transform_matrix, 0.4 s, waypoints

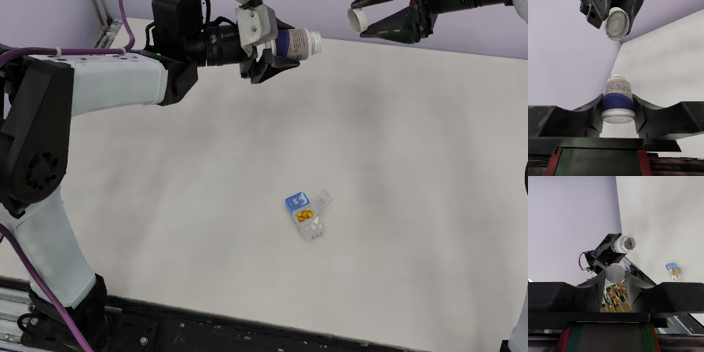R 448 -44 301, 20 88 -43, -17 -40 -90, 39. L 450 64 229, 39 -92 -7, -81 -30 -50, 50. Camera -112 8 699, 54 10 -84, 17 -99 -1
right matrix: 0.967 -0.165 0.196 0.448 -0.247 -0.398 0.884 -0.044 -0.068 -0.902 -0.425 0.301; gripper: 0.039
left matrix: -0.440 -0.811 0.385 0.450 -0.252 -0.300 -0.920 0.064 0.862 -0.502 -0.072 0.229; gripper: 0.050

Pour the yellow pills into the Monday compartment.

right matrix: 0.968 -0.161 0.193 0.449 -0.243 -0.399 0.884 -0.044 -0.065 -0.903 -0.425 0.301; gripper: 0.000
left matrix: -0.364 -0.841 0.401 0.426 -0.245 -0.329 -0.912 0.090 0.899 -0.430 -0.086 0.219; gripper: 0.007
